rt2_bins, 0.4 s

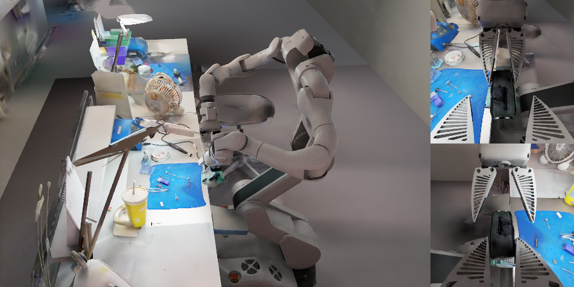R 368 35 126, -2 67 -74, 100 3 0, 52. L 368 96 130, 2 -67 -74, -100 -3 0, 119. Camera 516 1569 1246, -8 -82 -56, -99 10 0

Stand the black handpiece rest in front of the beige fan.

0 128 96 124 129 128 104 158 132 150 149 125 127 138 0
